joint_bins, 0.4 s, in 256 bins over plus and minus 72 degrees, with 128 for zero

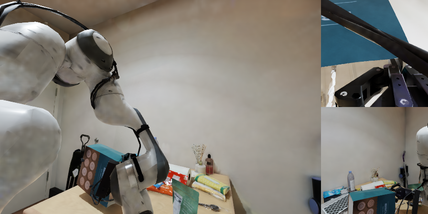R joints 33 38 -39 -149 140 63 -55, 530 129 236, 67 71 21, 6 -33 94, 7. Camera -32 -297 450, 92 38 8, 38 -93 3

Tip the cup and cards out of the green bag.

112 140 137 134 127 108 133 1
